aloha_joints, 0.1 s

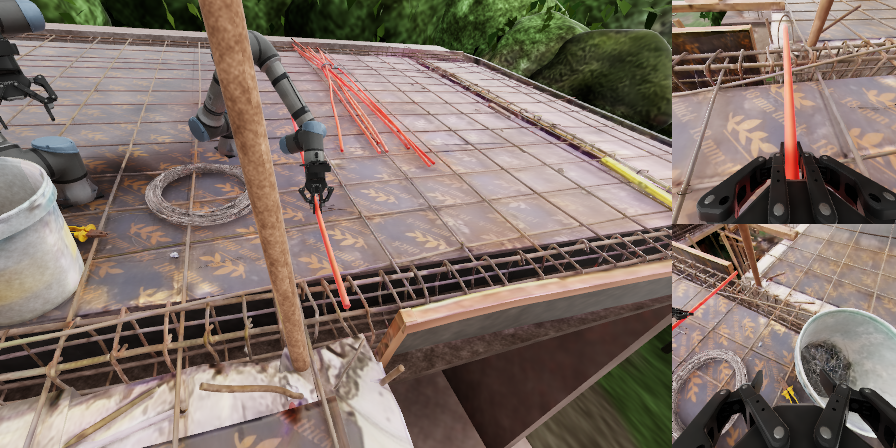R joints -72 -53 -111 -77 83 16, 371 -404 426, 49 2 -87, 0 -100 -2, 88. L joints -79 -122 -103 -16 64 38, 744 231 89, 52 -35 -78, -56 -83 0, 21. Camera 1401 -472 796, -49 61 -62, 72 68 10
[-1.381, -2.132, -1.794, -0.271, 1.116, 0.659, 0.24, -1.261, -0.920, -1.941, -1.351, 1.441, 0.275, 1.00]

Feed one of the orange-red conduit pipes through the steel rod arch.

[-1.387, -2.139, -1.783, -0.274, 1.119, 0.653, 0.00, -1.261, -0.920, -1.941, -1.351, 1.441, 0.275, 1.00]
